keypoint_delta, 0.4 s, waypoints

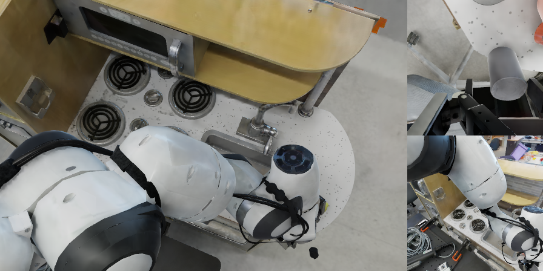R 233 1018 119, 21 94 -25, 75 1 66, 68. Camera 1081, 0 94 34, 100 0 0

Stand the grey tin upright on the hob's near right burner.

R512519500505500504498499498
